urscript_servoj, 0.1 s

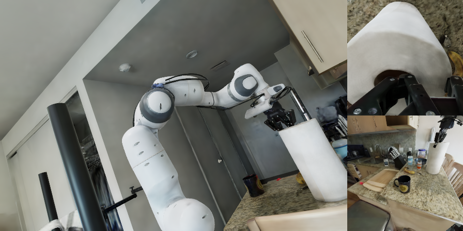R joints -2 -9 0 -111 1 116 -4, 573 -16 259, 21 0 -98, 0 100 0, 38. Camera -198 -590 347, 45 87 20, 85 -35 -39
servoj([-0.0316, -0.1497, -0.0060, -1.9426, 0.0192, 2.0175, -0.0678])
rq_move(147)

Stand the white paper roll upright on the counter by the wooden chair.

servoj([-0.0284, -0.1433, -0.0013, -1.8448, 0.0138, 1.9159, -0.0596])
rq_move(255)
